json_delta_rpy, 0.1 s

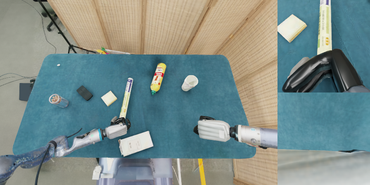R 339 -324 181, 13 -33 -93, -13 93 -35, 47, tips -24 95 114, -40 134 131, -35 80 77, -48 80 63, -63 76 56. L 374 85 55, 65 2 -76, -11 -99 -11, 54, tips 15 92 116, 33 137 133, 34 76 83, 44 79 65, 61 78 58. Camera 265 -16 754, 37 1 -93, 4 -100 0

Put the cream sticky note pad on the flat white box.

{"right": {"grip": 0.50}, "left": {"position": {"x": 6.4, "y": 4.8, "z": 2.0}, "rotation": {"roll": -1.2, "pitch": 2.6, "yaw": 2.8}, "grip": 0.70, "thumb": {"thumb_x": 0.3, "thumb_y": -1.3, "thumb_z": 1.2}, "index": {"index_x": -0.1, "index_y": 1.8, "index_z": 0.0}}}
